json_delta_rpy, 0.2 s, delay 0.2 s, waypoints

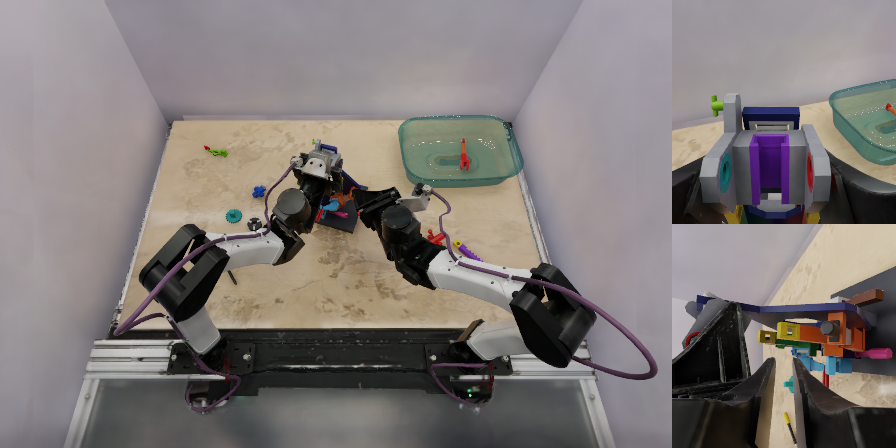R 341 -46 205, 96 22 -18, -7 -43 -90, 16. L 416 32 241, 94 -29 17, -30 -95 1, 60. Camera -155 12 954, 48 0 -87, 0 -100 0

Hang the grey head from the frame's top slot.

{"right": {"position": {"x": -0.2, "y": 0.6, "z": -0.1}, "rotation": {"roll": 0.1, "pitch": -0.4, "yaw": -0.2}}, "left": {"position": {"x": 0.6, "y": -0.7, "z": -1.9}, "rotation": {"roll": -0.7, "pitch": -3.2, "yaw": -0.4}, "grip": 0.22}}
